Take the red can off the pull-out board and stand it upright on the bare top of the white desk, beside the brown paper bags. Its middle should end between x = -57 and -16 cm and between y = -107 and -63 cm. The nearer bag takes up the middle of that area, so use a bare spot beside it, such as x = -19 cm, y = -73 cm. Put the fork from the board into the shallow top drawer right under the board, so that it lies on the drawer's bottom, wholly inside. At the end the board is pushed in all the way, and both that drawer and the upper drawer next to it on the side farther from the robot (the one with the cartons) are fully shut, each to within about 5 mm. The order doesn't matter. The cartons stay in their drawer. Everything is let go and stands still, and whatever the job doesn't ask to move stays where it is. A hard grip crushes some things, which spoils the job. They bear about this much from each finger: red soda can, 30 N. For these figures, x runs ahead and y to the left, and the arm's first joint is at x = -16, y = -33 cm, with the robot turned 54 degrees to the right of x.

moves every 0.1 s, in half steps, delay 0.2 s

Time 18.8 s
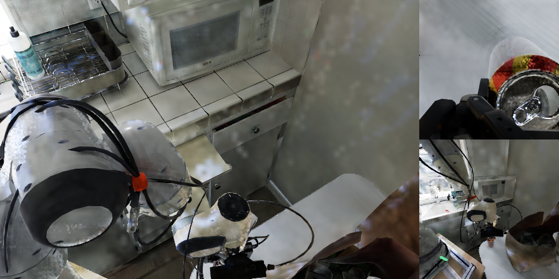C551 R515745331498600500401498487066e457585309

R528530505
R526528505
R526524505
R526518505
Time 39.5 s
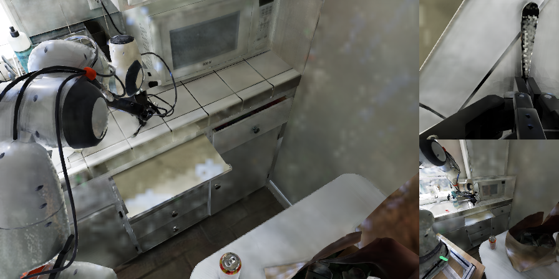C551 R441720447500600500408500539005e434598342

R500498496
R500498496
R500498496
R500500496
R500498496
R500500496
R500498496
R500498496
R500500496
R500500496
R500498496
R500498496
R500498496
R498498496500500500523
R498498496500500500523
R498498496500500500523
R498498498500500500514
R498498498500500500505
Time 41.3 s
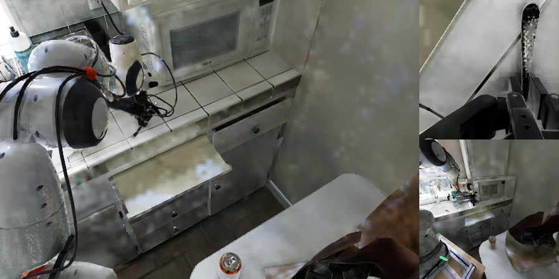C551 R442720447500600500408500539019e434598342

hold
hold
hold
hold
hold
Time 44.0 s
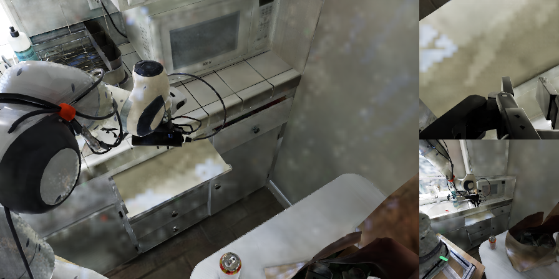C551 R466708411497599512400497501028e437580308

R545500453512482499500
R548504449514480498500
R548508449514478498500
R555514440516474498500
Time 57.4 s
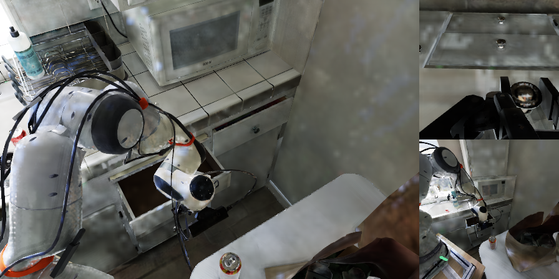C551 R482771388482594530415500447031e448608351

R523500460487500492490
R523500460487500492490
R520500464487500492490
R517500470489500493490
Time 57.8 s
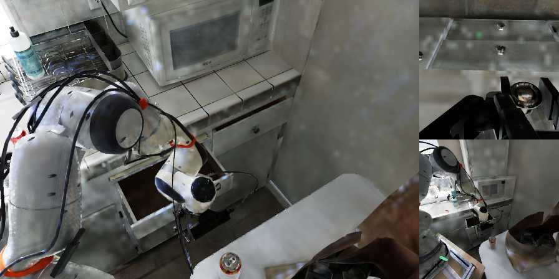C551 R484771386482594529415500447031e447608350

R515500473489500493490
R515500475489500493490
R515500475489500493490
R515500475489500493490
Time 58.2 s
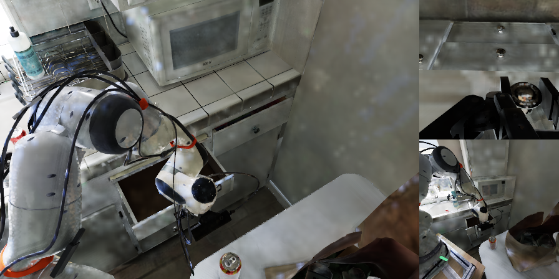C551 R485771385483594528415500447031e447608350

R512500479491500495490
R508500487494500495490
R503500492
R503500494
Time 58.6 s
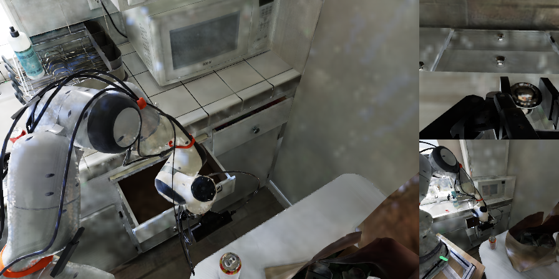C551 R486771382485596525415500447031e447608351

R503500494
R501500494498500498519
R501500494498500498519
R501500494498500498519
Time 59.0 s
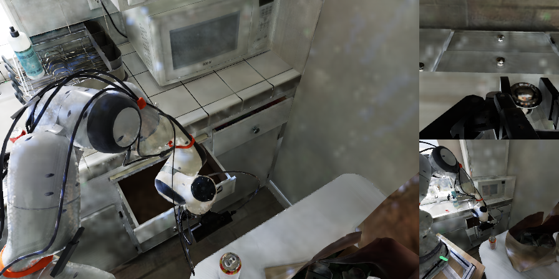C551 R486771382485596525415500447031e446608351

R502498502498500500513
R503496512500498500505
R504496517
R504498517
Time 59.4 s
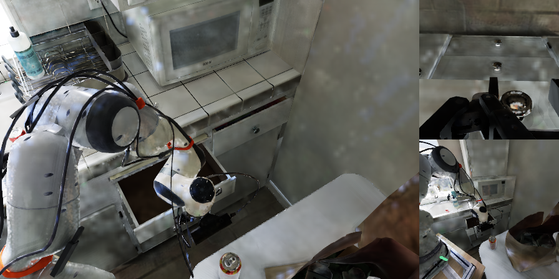C551 R486771380485596523415500447050e446608351

R504498515
R505500511
R504502504
hold
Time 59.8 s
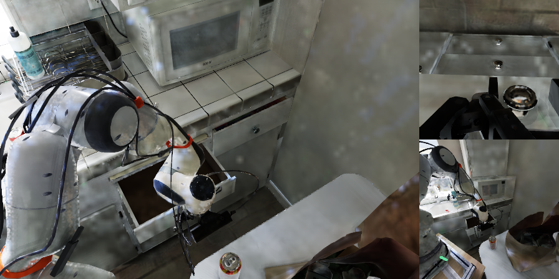C551 R486771381485596523415500447051e445608351

hold
R505458492
R508414487
R505370489500506500500
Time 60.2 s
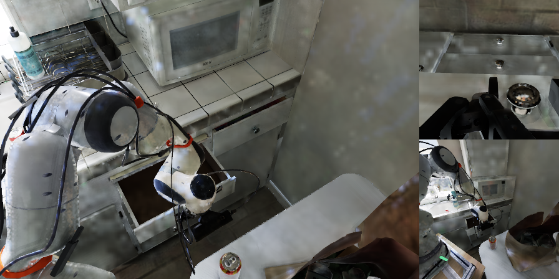C551 R487770382486596523415500447051e445607350

R495338489500512498500
R476336499494520497500
R464372500494520497500
R455392505492524497500
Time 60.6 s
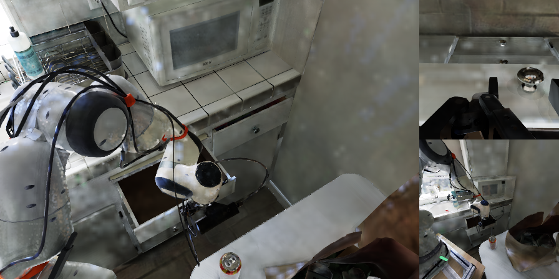C551 R492756381487597520414499449051e443598341

R460422500492522497500
R467426504489524495500
R471436507491522495500
R470430515491526495500
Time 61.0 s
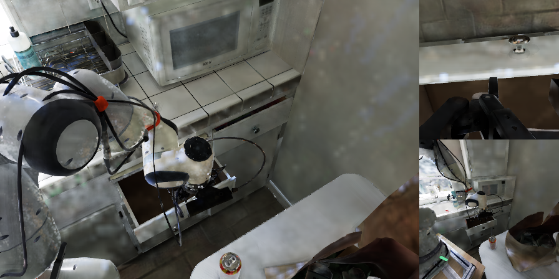C551 R488740384491598516409499459051e438588327

R470436515494524497500
R458428530494530499500
R459444526496524502500
R449430543492532503500
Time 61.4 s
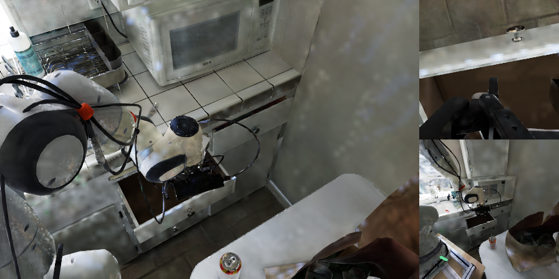C551 R486730388498599511405501470051e437583317

R448434553492532503500
R448434567492534503500
R450438571492532503500
R466458551492522503500
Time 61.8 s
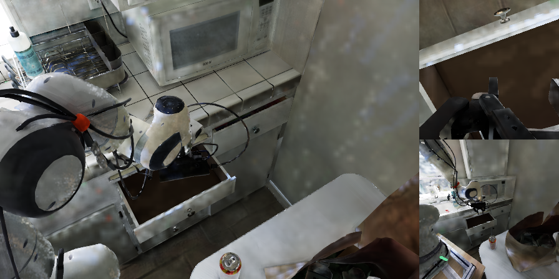C551 R479721394500600508401501485051e439581310

R466466553492520501500
R464470556492522501500
R458470568490526499500
R466480555492518499500
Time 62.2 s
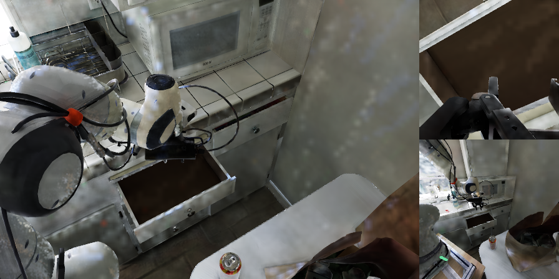C551 R473714403499600506400499498051e438581309

R463484562490518499500
R458488566490522499500
R453484577490526499500
R463490562492518499500
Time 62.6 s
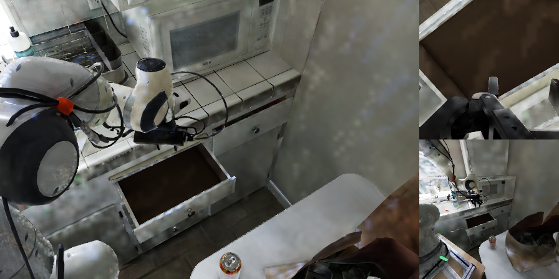C551 R468709411500600505400499509051e435582312

R458496566492516499488e465522561
R454502567492518501488
R445502576492520501490
R459506560492516501500
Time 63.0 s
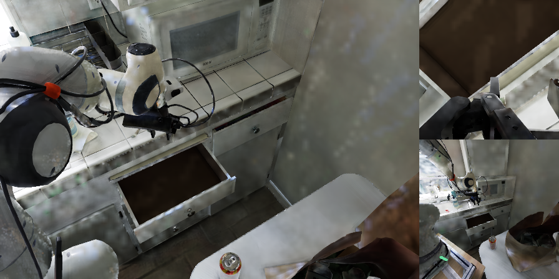C551 R462705421501600504402500519044e430583318

R459514564492514501500
R454520567494516501500
R448522573494516503500
R455522559494512501500
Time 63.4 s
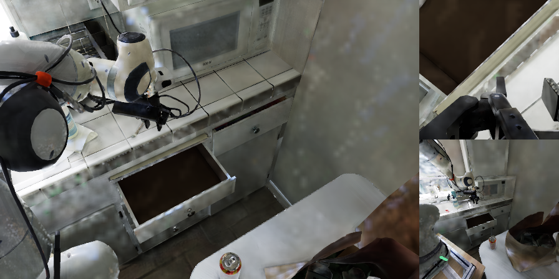C551 R455704430501600503404500527039e426586324

R460522556494510501500
R464522548494508501500
R465520544494508503500
R468518539494508503500
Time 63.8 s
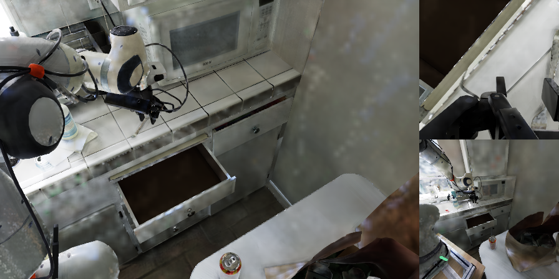C551 R449705438502600503406501533039e422590330

R470518533494506503500
R475518527496504504500
R475518523496504504500
R475518521495504506500
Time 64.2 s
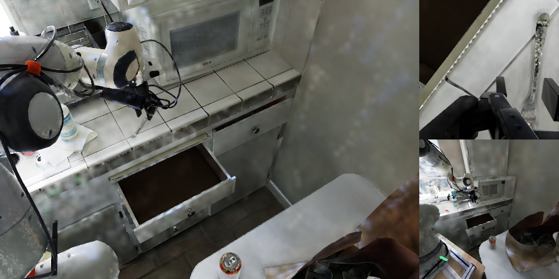C551 R446706443502600502407501537039e420592334

R476518519493504505500
R476518519493504505500
R480518516495502506500
R485518512496500504500
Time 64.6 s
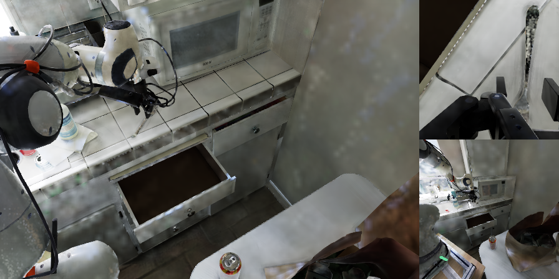C551 R444706445502600502408501539039e418594336

R487516507496500504500
R487516505495500506500
R487514505495500506500
R487514505495500506500
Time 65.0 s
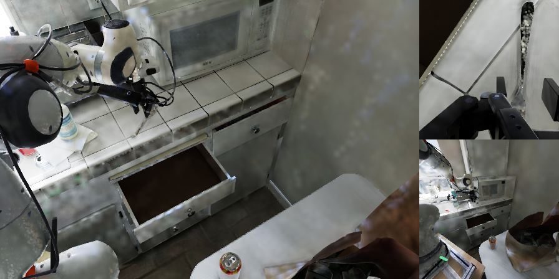C551 R443706446502600502408501539039e418595337

R491514505
R496510504
R498506502
hold
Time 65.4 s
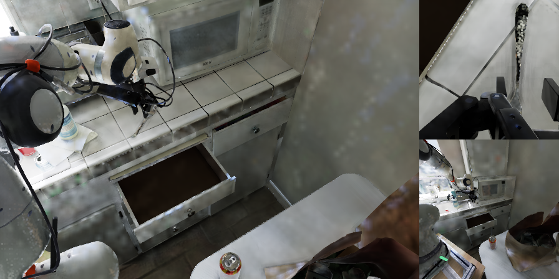C551 R442707447501600501408500540039e418595338

hold
hold
hold
hold
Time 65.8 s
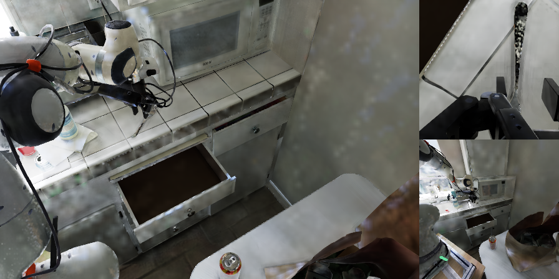C551 R441708447500600500408500539039e418596339

hold
R502516502
R503532506
R505542509500502500500
R507540511
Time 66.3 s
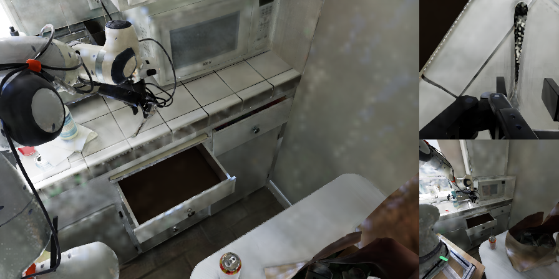C551 R441709447500600500408500539039e418597339

R507538513
R504532517
R504530517
R504528515504500496500
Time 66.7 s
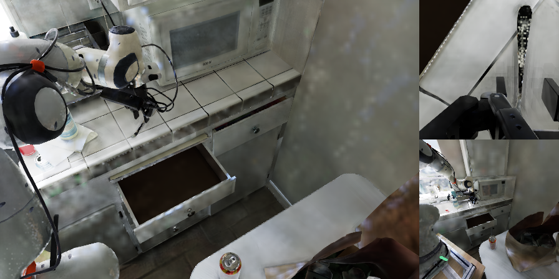C551 R442714446499600498408500540039e417598342

R504526515504500496500
R504526515504500496500
R504526515506500497500
R506522515506500497500
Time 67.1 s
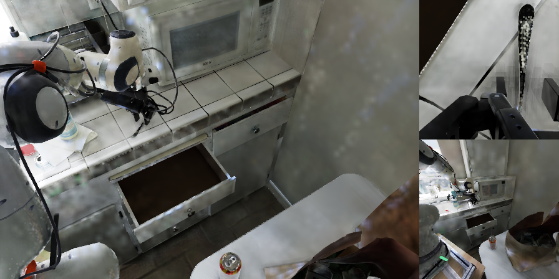C551 R441717447499600497408500540039e417600343

R507516513504500496500
R507510511
R505506513
R505506513
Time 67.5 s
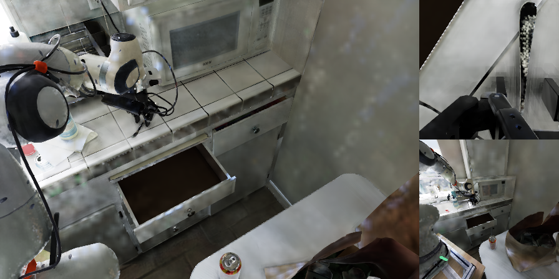C551 R441719447499600498408500540039e416601344

R505506513
R505506511
R503506506
R502502504
hold
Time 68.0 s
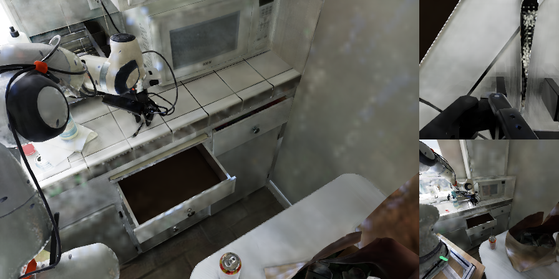C551 R442720448500600499408500540039e416601344

hold
hold
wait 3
R500500498500502500462
R500500498500502500462
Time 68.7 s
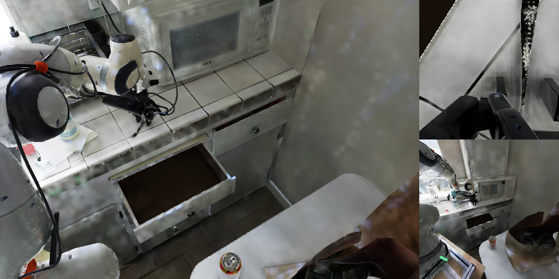C551 R442720449501600500408501539039e416601345

R500500498500502500464
R500500498500502500473
R498500498500502500483
R498500498500502500491
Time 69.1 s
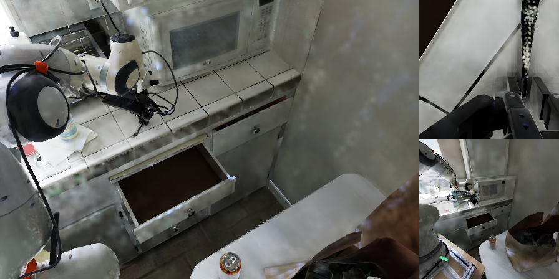C551 R442720449501600500408501539014e416601345

hold
hold
hold
hold
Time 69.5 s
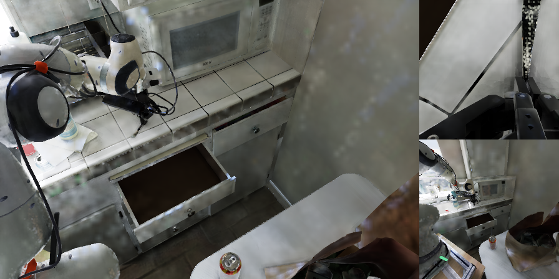C551 R442720449501600500408501540005e416601344

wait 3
R510462485
R519424470
R536424446
R547436419
R552460397
R538478410
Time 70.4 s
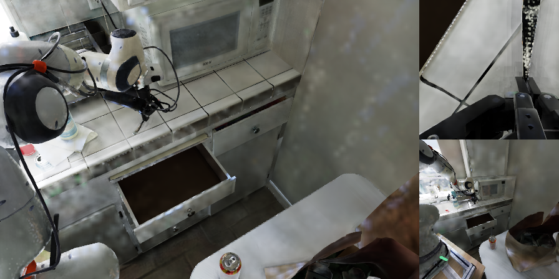C551 R446714448501600501409500541005e418598342

R538488412
R540490414500496500496
R548492409
R539490424
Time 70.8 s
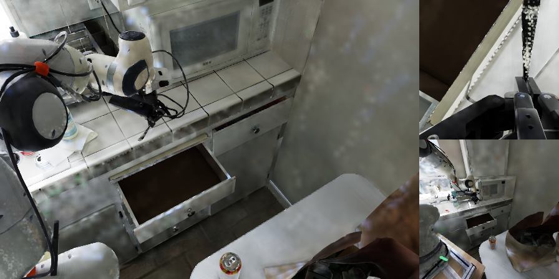C551 R453711437500600499410500543005e422592334

R539490422
R541490418
R548492411
R536490428502496502496
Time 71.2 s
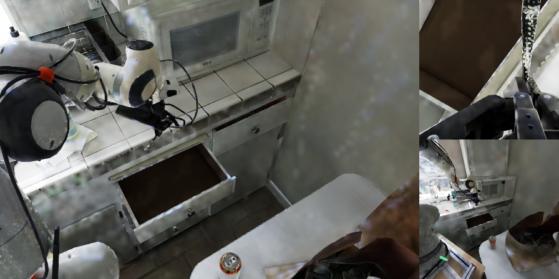C551 R460711427501600499410501544005e425588328

R532510433
R529530437502494502496
R533548435502494500496
R528570449
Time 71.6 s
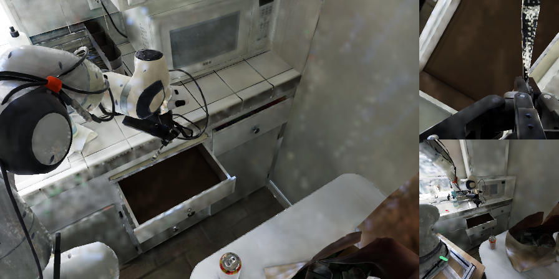C551 R466713417500600499411500545005e429585323

R520582466
R514592483
R513576495e494528554
R512582501498494496496e493534564
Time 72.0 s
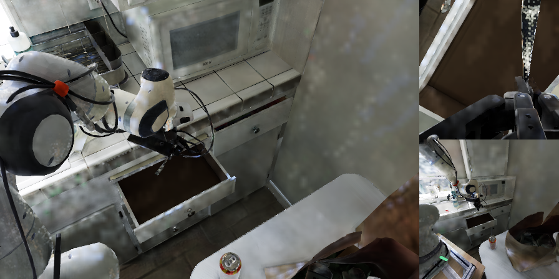C551 R469722410499600500410499544005e430586324

R512586503
R512594503
R514576504
R515580506
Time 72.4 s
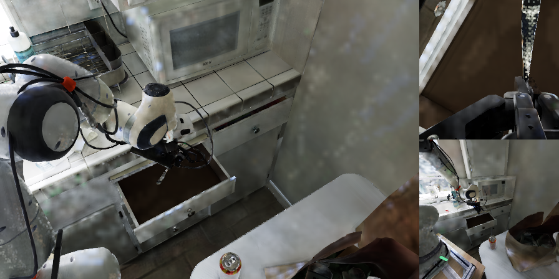C551 R468734409500600500410500544005e428590332

R513584509
R513594513
R515578514
R515584514
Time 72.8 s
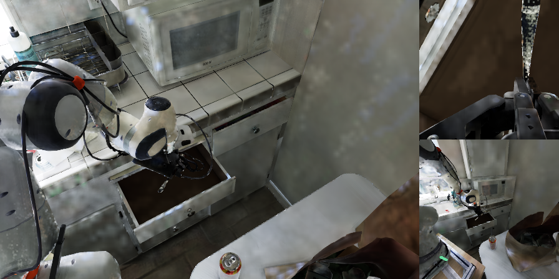C551 R468745408500600500410500544005e428595340

R514588516
R512592517
R512580515
R514574516
